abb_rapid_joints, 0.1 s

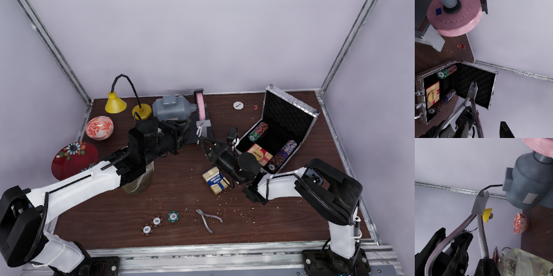R joints 51 116 55 69 6 81, 357 16 208, 71 70 14, 20 -1 -98, 6. L joints -43 92 64 12 -2 -98, 375 61 262, 73 -63 -27, 29 -8 95, 32. Camera -90 -2 882, 56 0 -83, -3 -100 -2
T_ROB_R: MoveAbsJ [51.2,116.1,55.1,69.4,6.5,80.8], vmax, fine, tool0;
T_ROB_R: g_MoveTo 6.3;
T_ROB_L: MoveAbsJ [-42.6,91.5,64.2,12.0,-1.6,-97.9], vmax, fine, tool0;
T_ROB_L: g_MoveTo 31.8;

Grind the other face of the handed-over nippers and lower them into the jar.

T_ROB_R: g_MoveTo 0.0;
T_ROB_L: g_MoveTo 32.5;
